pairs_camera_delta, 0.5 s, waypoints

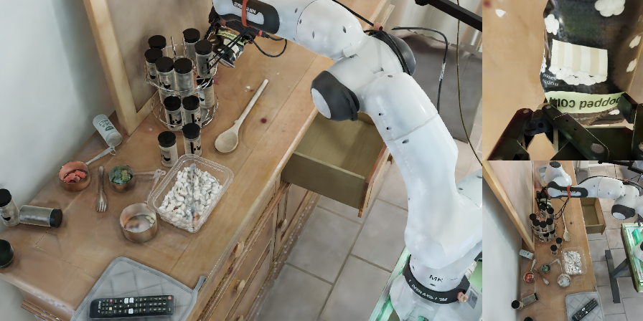R -35 -349 1715, -24 47 85, -92 -39 -5, 71. Camera 1462, 0 -64 -77

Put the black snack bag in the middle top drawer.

position x=+166 y=+85 z=-52 rotation rx=-1.9 ry=-1.9 rz=-3.2 grip=-1
